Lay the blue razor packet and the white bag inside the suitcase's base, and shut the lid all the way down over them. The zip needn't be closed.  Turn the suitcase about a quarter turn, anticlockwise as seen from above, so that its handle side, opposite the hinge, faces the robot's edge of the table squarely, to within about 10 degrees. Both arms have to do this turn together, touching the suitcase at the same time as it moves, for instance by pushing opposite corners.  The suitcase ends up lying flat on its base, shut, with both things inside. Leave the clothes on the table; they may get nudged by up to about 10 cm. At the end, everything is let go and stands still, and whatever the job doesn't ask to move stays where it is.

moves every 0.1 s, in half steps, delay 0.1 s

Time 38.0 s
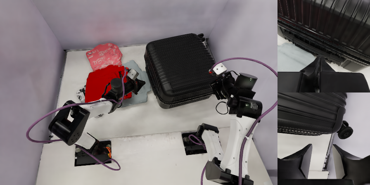C562 R598659343502565576584458534039 L502679368577511563563474427000

R507530484471510544477 L457510619404488435500
R505524484473512546486 L461518622402490433500
R505522484476514550481 L473526632403492431500
R503520486480514553490 L480534643403492429500
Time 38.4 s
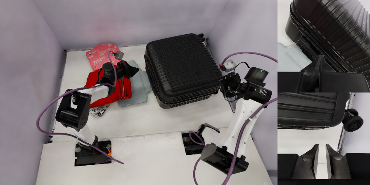C562 R603662342496575566594481528012 L494676390574510566554432450000

R490534495487508543489 L495546652407494427500
R480546505492504531500 L507554659409496425500
R467554512499498518500 L523558652419500432500
R467566516499498514500 L534560643424502438500
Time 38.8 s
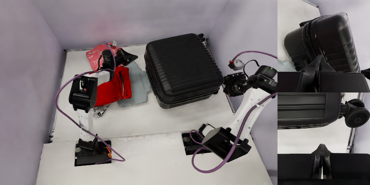C562 R605668342487578561597497524000 L494678416575508566526405481000

R473562518501498510500 L550552610441506456500
R481550519502502506500 L562544585454510471500
R487532513 L572544561465512485500
R489520507 L585546548472516492500
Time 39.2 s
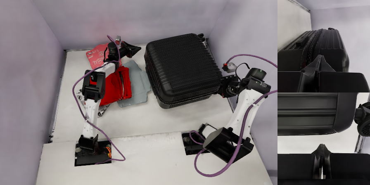C562 R602675345483578561597501526000 L501679434577504564508400496000

R494514500 L578556534476516498500
R492516493 L562568524476514500500
R491518491 L531576514474508504500
R491518489 L509572509476504504500
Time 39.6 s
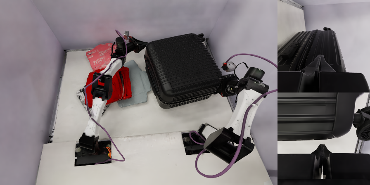C562 R602675346484577562597500525000 L512678439582502558505400496000

R493516491 L500566504478502504500
R496508494 L498554504484502503500
R498504498 L498548504486500501500
L498548504488500501500
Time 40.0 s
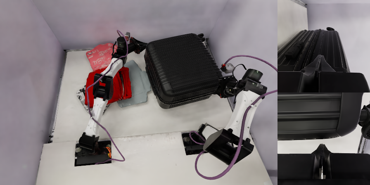C562 R601677345484578561597501523000 L513681439582506558506400501000

L498546502488500501500
L498538502490500501500
L500518500494502502500
hold
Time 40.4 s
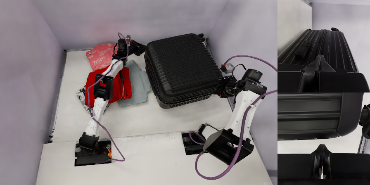C562 R601677345484578561597501523000 L513688439582511557507401508000

L500484500
L500484500
L500490500
L500492500
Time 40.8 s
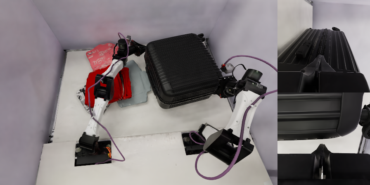C562 R601677345484578561597501523000 L513687439582510556507401507000

L500492500
L500492500
L500492500
L500492500
L500494500
R493500516 L503490488502504500500
R486500529 L504486474502510500500
R494500550 L504486470502510500500
R512502563500502502500 L504480468504508500500
R539500575 L502458478508504501500
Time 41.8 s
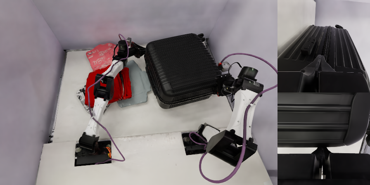C562 R599678348483579558597502525000 L513692436584514553509401513000

R553486596508500499500 L501442488510502503500
R564474617516496497500 L503436492510502503500
R571470627523494494500 L509434489508502505500
R564468619526492494500 L515430487508504503500
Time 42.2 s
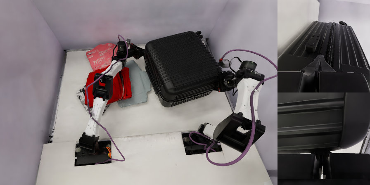C562 R605681356481584551597508523000 L511694436582517554511402514000

R558464612529490492500 L516426477510504505500
R551464604528488494500 L516422469510506503500
R545464599526488494500 L515422463510506503500
R536466585526490496500 L518422465510506501500
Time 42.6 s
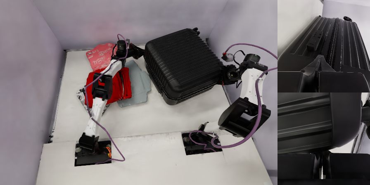C562 R612681365482584552597507524000 L510694435581522555515403517000

R527466576526490496500 L519422459512508499500
R523468570524490498500 L519422455512510499500
R521468568524490498500 L519420451512510499500
R521468568524490500500 L523420452514512497500
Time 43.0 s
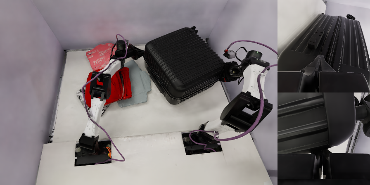C562 R615681369482583553597505525000 L508693433578526556518404520000

R516470561522490500500 L527420454514514495500
R514470559522490500500 L527420454516514495500
R514472559522490500500 L529420454517514493500
R512472559520488501500 L529418452516514495500
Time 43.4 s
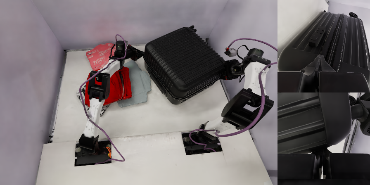C562 R617681371482583553597504526000 L507693431577528557519404522000

R510472555520490501500 L533420456517514493500
R506474551520490501500 L535418460519516491500
R501474542520490501500 L537420464519516491500
R501474542520490501500 L536420466519516491500
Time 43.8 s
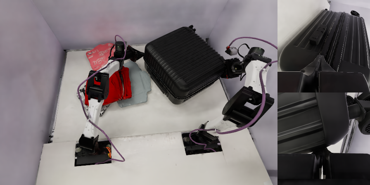C562 R618680373482583554596503526000 L506693429577530557520405522000

R499474542520490501500 L536420466519516491500
R499474540520490503500 L536420466519516491500
R499476540518492503500 L536420468519516491500
R496478534516492503500 L536422474519514489500
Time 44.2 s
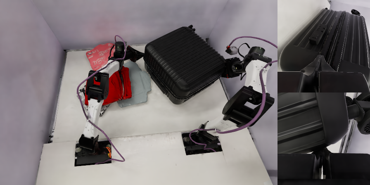C562 R619680375483581555596502527000 L506693428577530557521405522000

R490482525514494505500 L536422478517514489500
R485486515510494505500 L533424482517512489500
R481490509506494506500 L531426484517512489500
R480492505503494508500 L529428486517512489500
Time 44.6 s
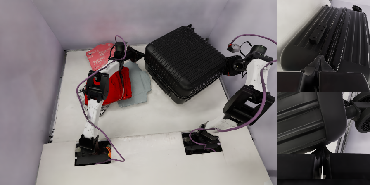C562 R621678378484579559596499528000 L506693427577530556522405521000

R476494500503494508500 L527432486515512489500
R474496498501494510500 L525440488515510489500
R472498496499494510500 L525444488513510491500
R472500496499494510500 L523446488513510491500
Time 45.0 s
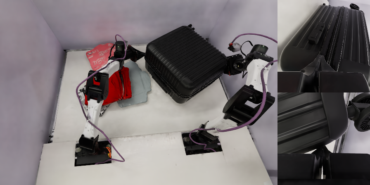C562 R622677379485578561596497528000 L507690427577529556521404519000

R470500494497494512500 L523450488511510491500
R468500494497494512500 L523452490511510491500
R469502492497494512500 L521456489509510491500
R469502492497494512500 L521458489509510493500
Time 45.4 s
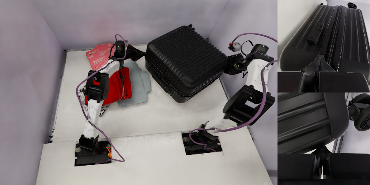C562 R622677379485578561596496528000 L507689427578528557521404518000

R469502492497496512500 L521458489509510493500
R469504492495496512500 L521458489509510493500
R469504492495496512500 L521458489509510493500
R469504492495496512500 L521458489509510493500
R469504492495496512500 L521458489509510493500
R469504492495496512500 L521458489509510493500
R469504492495496512500 L521458489509510493500
R469502492497496512500 L521458489509510493500
R469504492495496512500 L521458489509510493500
R500500500500500500500 L500500500500500500500
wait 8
R498502496498498506500 L503480514504506494500
R496504494497496512500 L504462530511512489500
R496504494497496512500 L521462544511512489500
R494504494497496510500 L538468557513512489500
R488504495497496508500 L537492551507506492500
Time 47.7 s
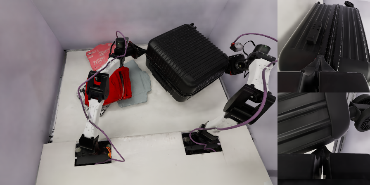C562 R624677379483578561596499528000 L510682431581522555519402512000

R486502497497496508500 L536518537496502496500
R482500505498496506500 L531536508490502497500
R477500512498496506500 L533538490488502499500
R480502523498496506500 L528536474488500499500
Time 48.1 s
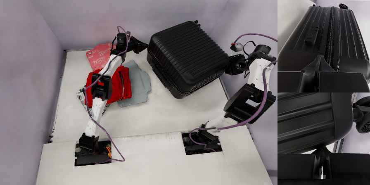C562 R624677379482577561596500529000 L512680436581520555518402509000

R482502535498496504500 L527530462490498501500
R489506545496496506500 L520504445494494502500
R496512552494496504500 L516454441504488502500
R497510566494494504500 L510422437512484501500
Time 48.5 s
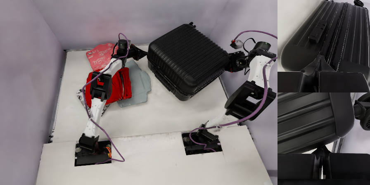C562 R626676386481576562595499530000 L511693428579531553522405523000

R489512571494492506500 L505420436514480501500
R477516575491488507500 L500432438516478499500
R463520572489486509500 L496448444516474499500
R451524569487486511500 L493460453516470497500
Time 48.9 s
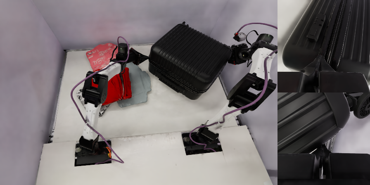C562 R633674400483574565595494531000 L512688412575536556525407526000

R441528562483486513500 L489456463518466495500
R434532555481486515500 L488456471518460495500
R430534551481486517500 L486452477518456495500
R425536547481486519500 L483450487521450493500
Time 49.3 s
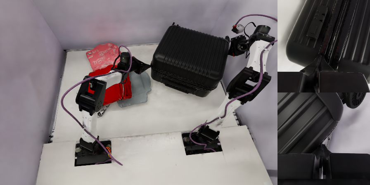C562 R634673415482571567593491536000 L514689395570540559527408530000

R421536543481486519500 L480448495521444493500
R417538538482488523500 L476452504521440493500
R416538530486488525500 L470452522523436494500
R415542514484490527500 L461460543521438493500
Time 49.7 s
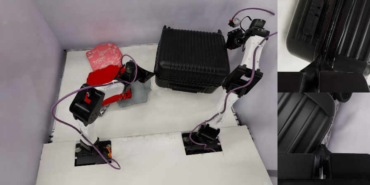C562 R632673427478568570591488539000 L522675381569530566520405523000

R415538508486490527500 L442544550499436508500
R422538498482492525500 L425650567474440526500
R428538493482492521500 L407718590459438541500
R437538488481494519500 L401734599455440547500
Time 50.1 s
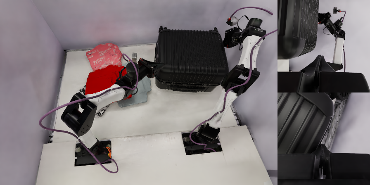C562 R628673430474565571591491541000 L528652374571505571500400507000

R443538482479496517500 L401726599457444547500
R445538480479496517500 L403724597457446547500
R447538480479496517500 L403726595457446547500
R449538480479496515500 L411718590459450547500
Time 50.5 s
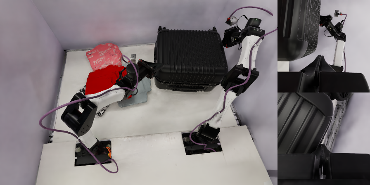C562 R627673431473564571591492541000 L525656377567507574501400509000

R455538479479496515500 L427700575461456543500
R464538477479498513500 L446662552467466538500
R469534486485498513500 L468622522474470530500
R469534492487498513500 L482604501476474526500
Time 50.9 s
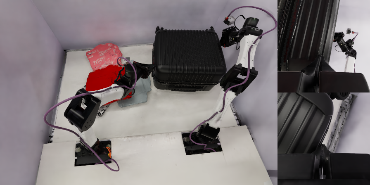C562 R624673432471564571590494542000 L517670386554520582509402519000

R468534498489496513500 L493580485480478521500
R468532500491496511500 L497546484489482513500
R468532502491494511500 L501530484491484509500
R466530506493494512500 L505524480491486507500
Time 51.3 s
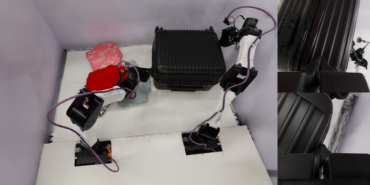C562 R623674432469563571591496542000 L516678385546528584514404524000

R465530508495494512500 L508518476492488505500
R465526508495494510500 L510516475492490503500
R466526504493494508500 L510514475492494503500
R470524498493494508500 L512510477492496503500
